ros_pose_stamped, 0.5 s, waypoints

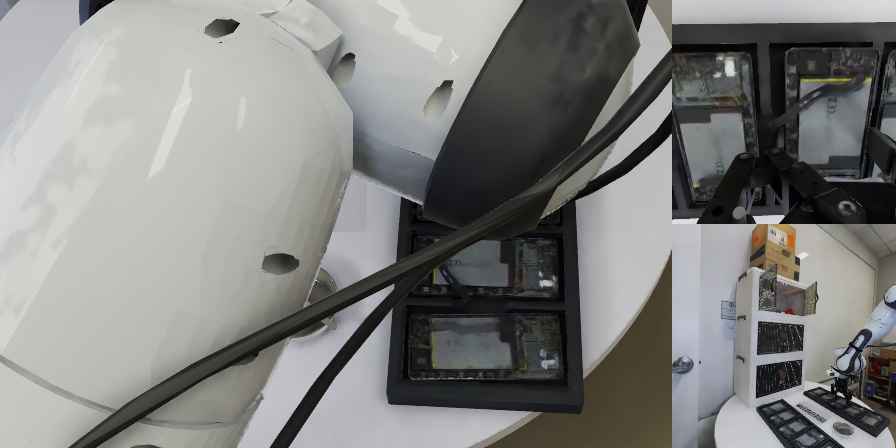R 570 -226 32, -4 0 -100, -100 3 4, 71. Camera 0 -207 864, 53 14 -83, 8 -99 -12
pose: {position: {x: 0.5699, y: -0.2261, z: 0.0319}, orientation: {x: 0.695, y: -0.719, z: -0.011, w: 0.013}}
gripper: {position: 0.0708}

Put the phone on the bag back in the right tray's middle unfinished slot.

pose: {position: {x: 0.5759, y: -0.2246, z: 0.0341}, orientation: {x: 0.697, y: -0.717, z: -0.001, w: 0.002}}
gripper: {position: 0.0482}
